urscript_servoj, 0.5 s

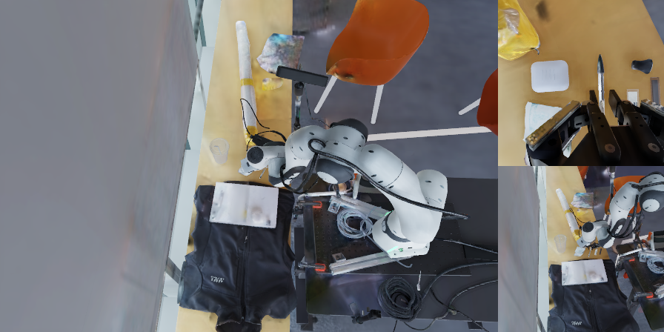R joints -19 56 -11 -101 -35 155 -62, 515 -350 17, -15 -38 -91, -93 36 0, 23. Camera 528 464 1590, 4 -45 -89, -100 -9 0
servoj([-0.3392, 0.9756, -0.1837, -1.7655, -0.6177, 2.7027, -1.0857])
rq_move(189)

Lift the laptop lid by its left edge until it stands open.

servoj([-0.2351, 0.8575, -0.2240, -1.8790, -0.6276, 2.7091, -0.9066])
rq_move(184)
